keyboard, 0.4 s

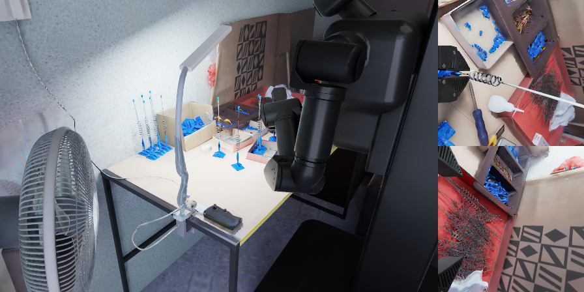R 354 476 1518, -79 58 20, 24 1 97, 108. L 234 579 1232, -7 64 77, 99 -5 13, 8. Camera 626, 0 47 88, 100 -1 0

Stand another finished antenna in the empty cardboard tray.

L> r12 s2 x8
